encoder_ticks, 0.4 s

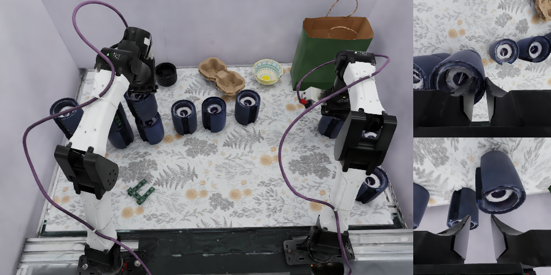R joints -14 121 114 -81 5 -94, 392 -456 142, 2 -11 -99, 99 -17 4, 35. L joints -19 117 133 -71 -8 -15, 450 167 261, 59 -6 -81, -4 -100 5, 17. Camera -178 11 952, 54 -1 -84, -6 -100 -3
1890,3421,3347,1123,2106,975,35,1833,3381,3563,1240,1962,1878,17

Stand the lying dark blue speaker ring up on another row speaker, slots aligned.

1889,3464,3354,1122,2104,962,35,1833,3406,3552,1248,1969,1881,0
